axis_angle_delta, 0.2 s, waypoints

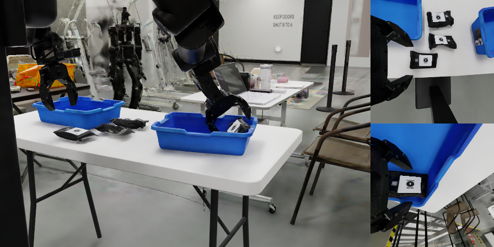R 494 -393 41, 55 -30 -78, 48 -65 59, 102. L 258 168 100, 0 -24 -97, -100 1 0, 93. Camera -666 -821 382, 85 46 -25, 48 -88 0

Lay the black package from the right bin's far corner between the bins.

right position: 0.2 -0.1 -0.4; rotation: 0.83 -0.45 0.33 0.2; gripper: 10.1
left position: 0.1 0.9 0.5; rotation: -0.94 0.08 -0.33 1.0; gripper: 9.3
